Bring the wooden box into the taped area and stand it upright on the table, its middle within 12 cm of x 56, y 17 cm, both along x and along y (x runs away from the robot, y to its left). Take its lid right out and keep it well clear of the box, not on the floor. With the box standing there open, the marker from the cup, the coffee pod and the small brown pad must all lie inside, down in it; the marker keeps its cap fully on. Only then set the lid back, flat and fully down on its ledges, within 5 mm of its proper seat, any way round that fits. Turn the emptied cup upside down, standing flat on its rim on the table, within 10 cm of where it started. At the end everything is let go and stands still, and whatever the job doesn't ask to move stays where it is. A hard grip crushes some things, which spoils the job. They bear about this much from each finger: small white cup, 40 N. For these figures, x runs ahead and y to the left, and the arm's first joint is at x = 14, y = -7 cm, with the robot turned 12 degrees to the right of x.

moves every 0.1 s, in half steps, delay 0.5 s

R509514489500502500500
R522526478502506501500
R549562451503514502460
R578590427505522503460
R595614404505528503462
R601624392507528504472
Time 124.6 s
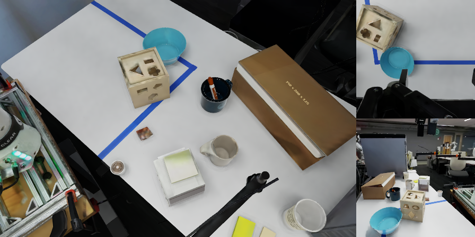C563 R431597429508600497425508566088e367528326

R600628389507528504482
R597626389507528504491
R597628394507528504500
R599630398507528504500
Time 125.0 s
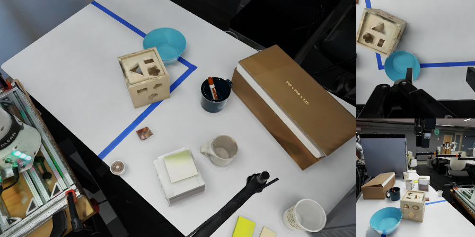C563 R437606424506600497430507571071e367528326

R599634402505526503500
R599638405505524503500
R594636413503522502500
R589632417502518501500
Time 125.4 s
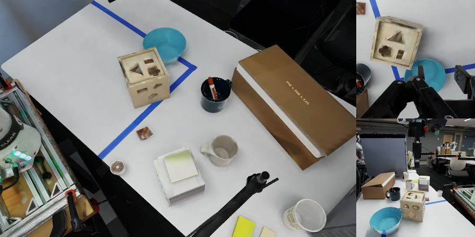C563 R453625407503600498442504581048e370528326

R576614433502514501500
R566598443500512500500
R550568461500508500500
R538546475
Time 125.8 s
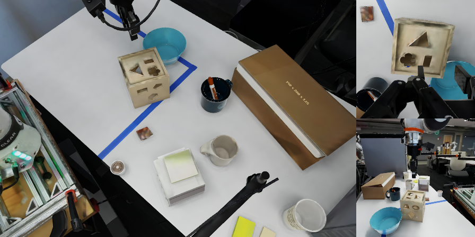C563 R467645392501600500454501589048e379528329

R529520488
R524504497
R522496500
R519494501
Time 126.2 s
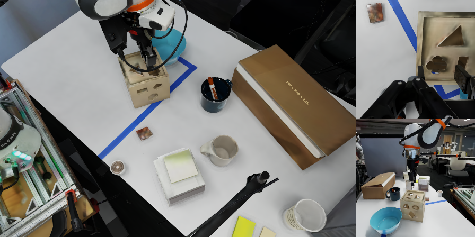C563 R477663381500600500462500593048e391530334

R517496499
R514498497
R508500498
R506502499
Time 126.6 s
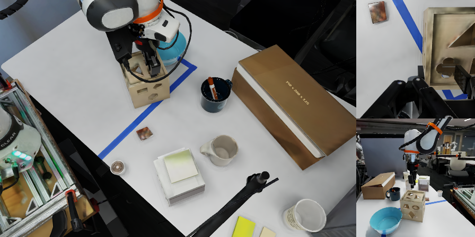C563 R479667379499600499464500593048e395531336

hold
hold
hold
hold
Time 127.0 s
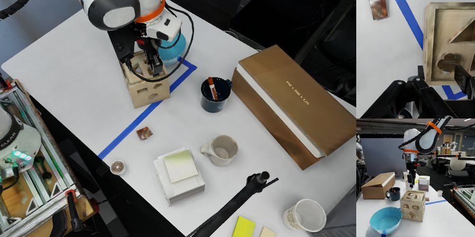C563 R481666379500600500463500593048e395531336

hold
R506522506
R512544511
R511542509
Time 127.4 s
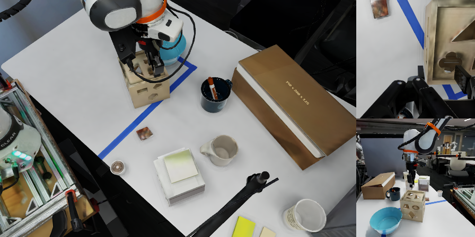C563 R482667379500600500463500593048e396531337

R507550507
R504548508
R503536507
R501534506
R501530506
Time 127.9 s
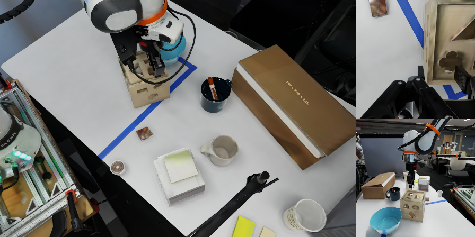C563 R482669379500600500463500593048e397532337

R499524504
R499522504
R498520506
R498518506
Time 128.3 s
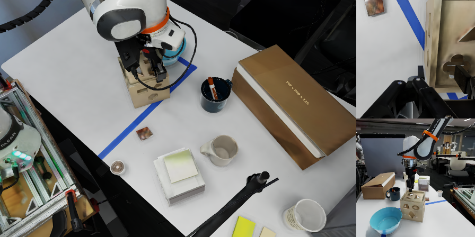C563 R483676379500600500464500593048e402534340

R498520506
R498520506
R498520506
R498514506
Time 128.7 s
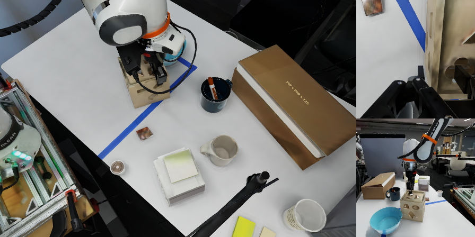C563 R483680379500600500464500593048e405536342

R498508506
R498502506
R498500506
R498500506
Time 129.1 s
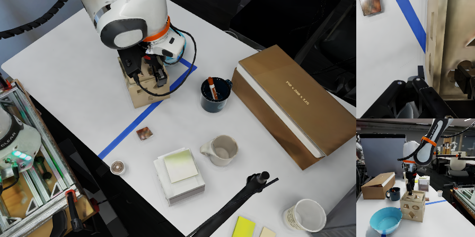C563 R483682379500600500464500593048e407537342

R497500505
R497500505500500500460
R498500503500500500460
R499500502500502500460
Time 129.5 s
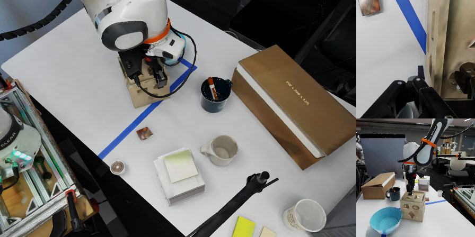C563 R483684379500600500464500593048e408537343

R500500500500502500465
R498500499500502500470
R498500499500502500470
R498500499500502500470
hold
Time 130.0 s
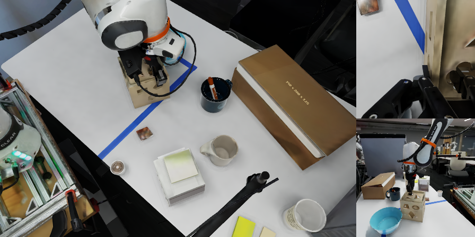C563 R483684380500600500463500593033e408537343

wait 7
R493482496
R488466492
R446452502500498500490
R405440513
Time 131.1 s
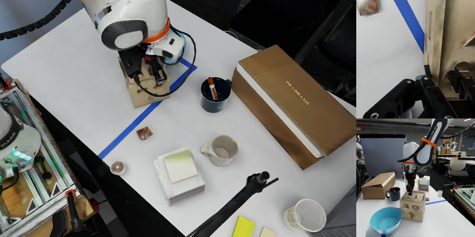C563 R483684380500600500464500593030e407537343

R363442543500490500490
R336446569500484500490
R335456597498476499490
R347464612499470497490
R363472623499468497490
R379480628498466496490
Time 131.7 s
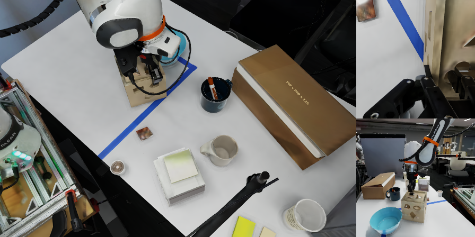C563 R478682382500600500464499593030e404536342

R392486634498466496490
R403492642498464496490
R423504631498472496490
R436516618497478498490
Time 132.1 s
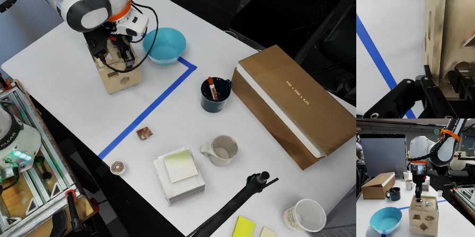C563 R454679398498600501455498589030e393532342

R463526581497486498490
R483532554497492498490
R503526531
R514518519
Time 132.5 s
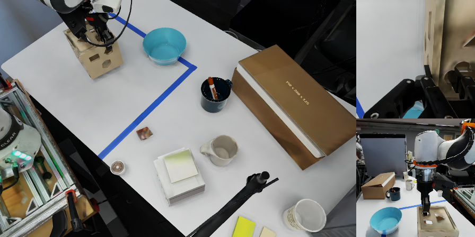C563 R434678418499600501441498581030e390532346

R516506516
R514502512
R513502509499496497514
R513502509499496497510
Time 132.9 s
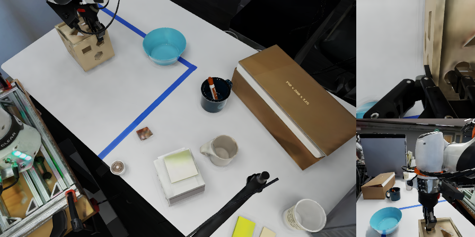C563 R426683429498600500436499577030e392535353

R513502509499496497510
R513502506
R512502503
R509502501
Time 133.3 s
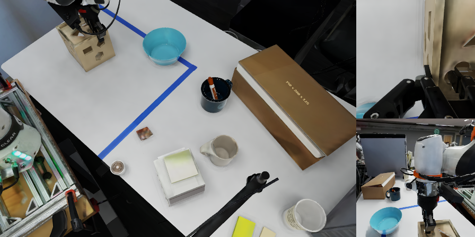C563 R426684430498600500436499577030e394536355

R506500499
hold
hold
hold
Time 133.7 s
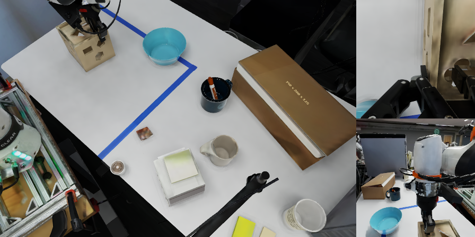C563 R426684431499600500435499576040e394536355

hold
hold
hold
hold
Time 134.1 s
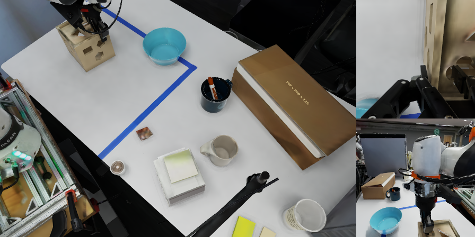C563 R427684431500600500435500576040e394536356

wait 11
R498486496
R497474493
R496452495
R497434498
R485424512
R472422527
R461442537
R456464541
R457486539
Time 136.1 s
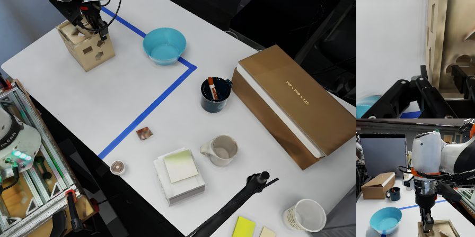C563 R428681431500600499435501576040e393535354

R462498535
R467502531
R473502530
R476504529
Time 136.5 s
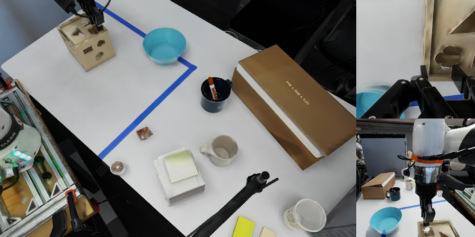C563 R426670433502600499435502576040e388532349

R476504529
R475506531
R477508528
R479510524
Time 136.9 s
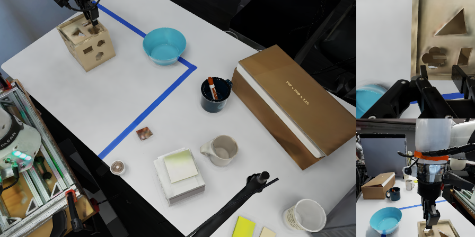C563 R423668436502600499434502575040e386532349

R484510521
R485512519
R488510518
R488510518
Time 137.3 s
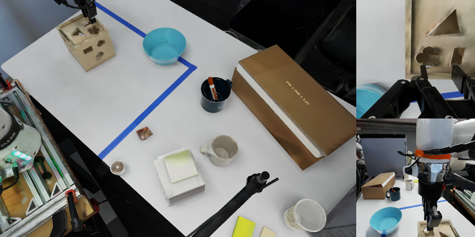C563 R421668438502600500435502576040e386532349

R489510517
R492508512
R496504507
hold
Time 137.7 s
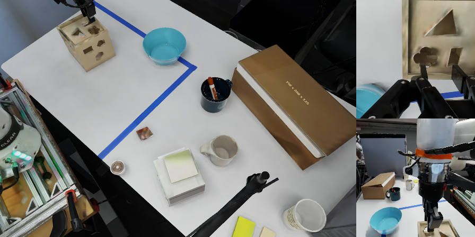C563 R420668439502600500435502576040e386532349

hold
R502498497
R502498497
R502498497
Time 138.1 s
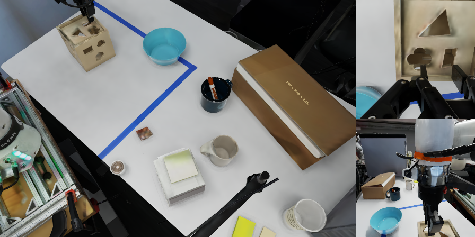C563 R419669441500600500435500576040e387533351

R502498497
R502498497
R501498496
R501498496
R499498497
R499498497
hold
R499498497
R499498497
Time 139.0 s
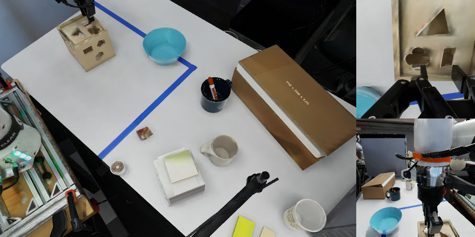C563 R419669441499600500435500576040e387533352

R499498497
R499498497
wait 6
R498516496501502498500
R494530494501506498500
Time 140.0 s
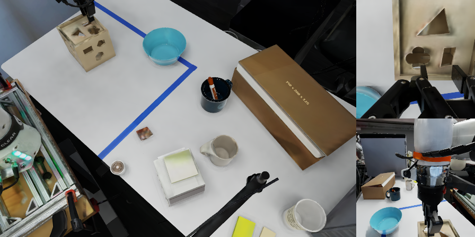C563 R419669441500600500435500576040e387533351

R494530494
R497536501503506499500
R502538508
R503536514
R504538515
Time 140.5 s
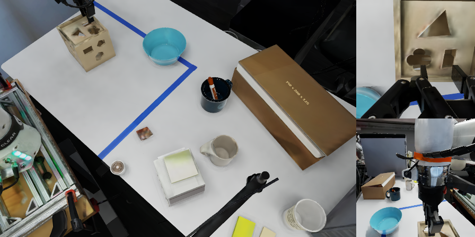C563 R418669440499600499435500576040e387533351

R506538516
R507536514
R510536514
R510536514
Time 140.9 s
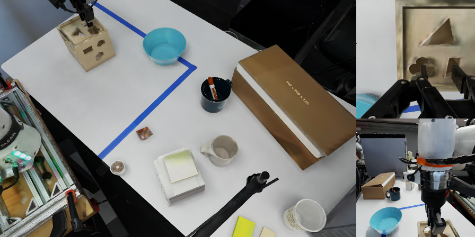C563 R417672438499600499435500576040e387533352

R513534513503502495500
R513528513502502494500
R511522512502502494500
R511518512
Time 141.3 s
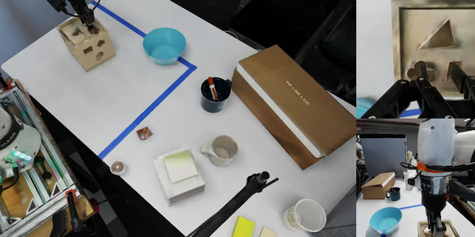C563 R416675438498600499436499577040e389534353

R513516513
R512516515
R508514513
R503512509
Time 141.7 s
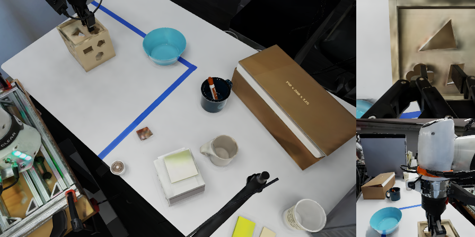C563 R416678438498600499436500576040e390535355

R502506508
R502500508
R503496507
R502496504
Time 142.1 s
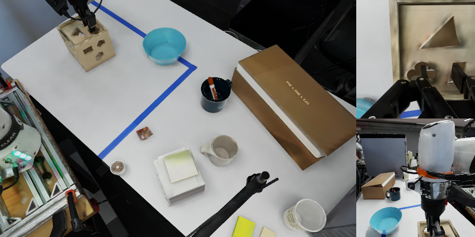C563 R417679439500600500436500577040e391535356

hold
hold
hold
R498500496
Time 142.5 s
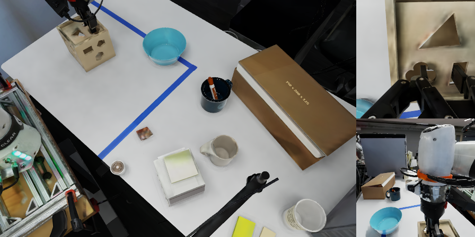C563 R418680440500600500436500577040e391536357

R498500496
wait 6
R500498500500500500460
R500498500500500500460
R500498500500500500462
R500498500500500500468
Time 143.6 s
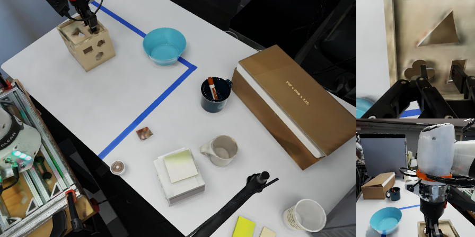C563 R418680440500600500436500577040e391536357

R500498500500500500468
R500498500500500500468
hold
hold
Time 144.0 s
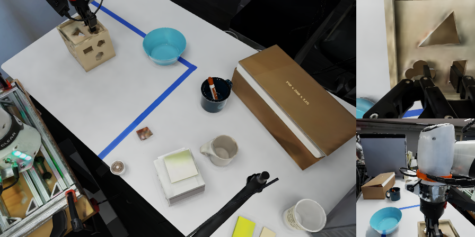C563 R418680440500600500436500577032e391536357

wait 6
R498490496
R498482492
R497458493
R498438496
R515426477502506501490
R533424457503512502490
R569446414502522504490
R596472374503530502490
R613494344502536501490
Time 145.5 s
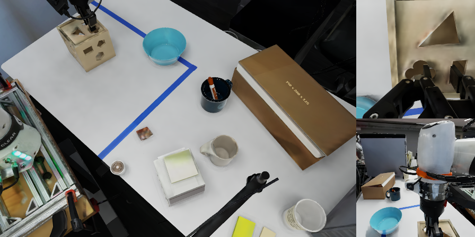C563 R418678439501600499437501577032e390535355

R616504332502538501490
R606524345504534501490
R597542361506530502490
R582580384507520500490
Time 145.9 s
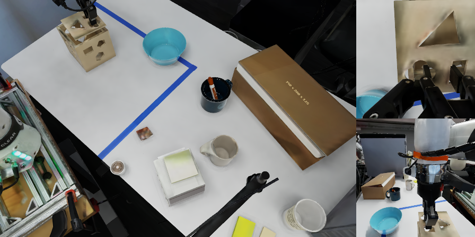C563 R424668435501600499443501582032e386532348

R571612401507514500490
R560648420507508500490
R555674431
R546676449
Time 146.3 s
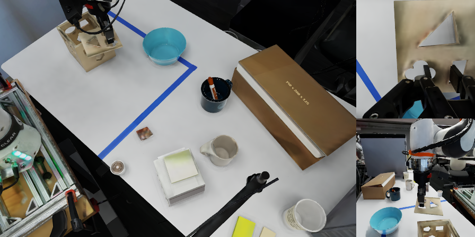C563 R443669411500600497460503591032e386530341

R537668462
R529634481
R526604493
R523570501502496497490
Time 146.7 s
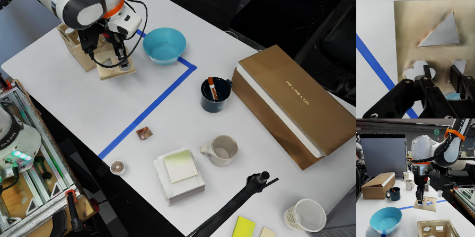C563 R453682396499600499468501595032e394533343

R522546503503496495490
R521526502503496495490
R517516499503496495490
R514510497502496494514
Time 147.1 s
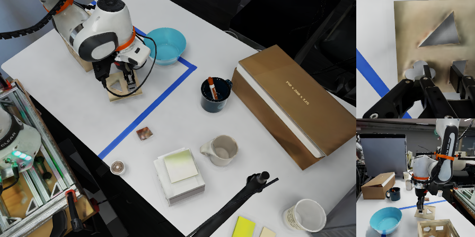C563 R456704389498600499469500595032e411542352

R514508497502496494508
R512508496503496495508
R511510498
R508510496
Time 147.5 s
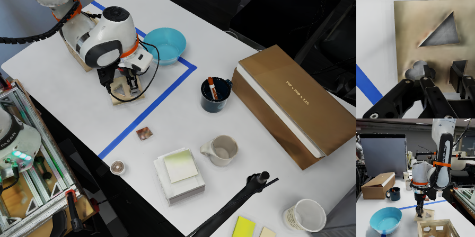C563 R457710390498600499469500595032e416547356

R504508493
R502506494
hold
hold
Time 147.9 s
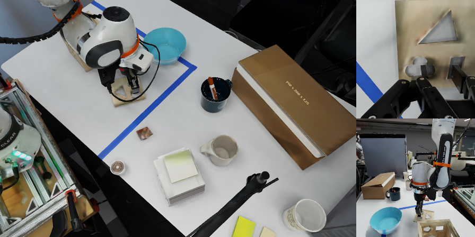C563 R458710390499600500468500595040e416547356

hold
R497496501
R497496501
R496496502
